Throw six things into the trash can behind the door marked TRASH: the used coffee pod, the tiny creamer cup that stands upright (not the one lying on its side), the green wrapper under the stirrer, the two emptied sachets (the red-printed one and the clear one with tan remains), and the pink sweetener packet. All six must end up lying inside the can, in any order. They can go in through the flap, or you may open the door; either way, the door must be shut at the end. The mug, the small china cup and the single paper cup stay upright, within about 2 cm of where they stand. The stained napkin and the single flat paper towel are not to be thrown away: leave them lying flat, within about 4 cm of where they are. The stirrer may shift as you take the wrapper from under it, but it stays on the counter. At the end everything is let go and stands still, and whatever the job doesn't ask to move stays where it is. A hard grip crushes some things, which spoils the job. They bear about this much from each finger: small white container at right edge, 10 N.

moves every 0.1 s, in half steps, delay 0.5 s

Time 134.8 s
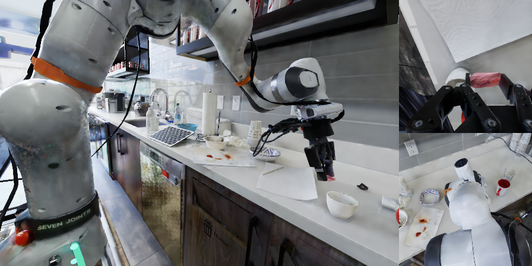C513 R598555359519594472583500556048e479446352

R508502501
R508502501
R508502501
R508502501
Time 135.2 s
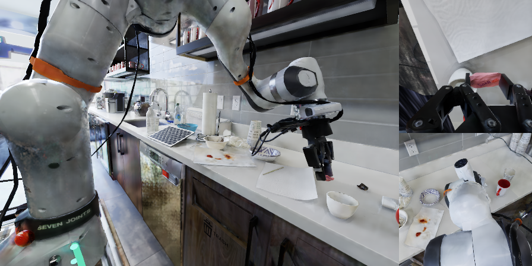C513 R597555358518594472583501556048e478446352

R508502501
R482500497494490497490
R458500494490482497490
R428500493488474496490
R400498493488468496490
R392492492492470497490
R382490493493468495490
R376490492493468495490
R382492494495470495490
R379498498495468495490
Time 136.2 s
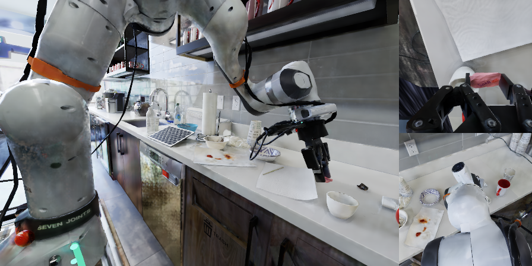C513 R594556357523591466576504565048e475443352

R379500500495466495490
R389502502495468495490
R386504503494468497490
R386506507495466495490
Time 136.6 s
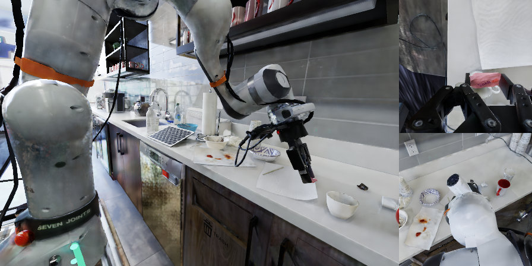C513 R581556355531588463564509576048e466437347

R398506507497470495490
R395510513495468495490
R395514515493464495490
R406514518495468495490
